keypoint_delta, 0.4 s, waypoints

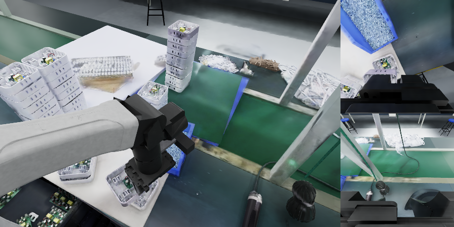R 416 356 76, 33 66 67, 89 1 -45, 74. L -69 486 184, 4 100 0, 66 -3 -75, 2. Camera 585, 1 73 68, 100 -2 0

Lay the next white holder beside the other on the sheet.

R500500500 L614518472505499527503498510
